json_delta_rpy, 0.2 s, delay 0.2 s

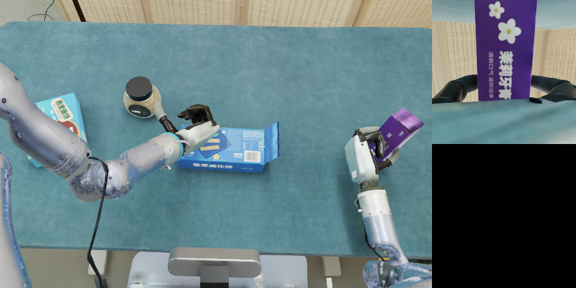R 430 -395 100, 54 -83 -14, 84 55 0, 53, tips 4 93 119, -9 139 136, -17 81 89, -32 82 77, -48 77 69. L 451 95 171, 76 54 -36, 22 -74 -64, 90, tips 15 74 134, 26 154 141, 39 79 103, 47 79 80, 66 76 77. Camera 5 -3 872, 46 1 -89, 4 -100 0

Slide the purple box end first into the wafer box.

{"right": {"position": {"x": -0.6, "y": 10.8, "z": 1.8}, "rotation": {"roll": 5.9, "pitch": 1.7, "yaw": -1.7}, "grip": 0.28}, "left": {"position": {"x": 1.1, "y": 25.0, "z": 1.5}, "rotation": {"roll": -0.2, "pitch": -0.1, "yaw": -0.2}, "grip": 0.85}}
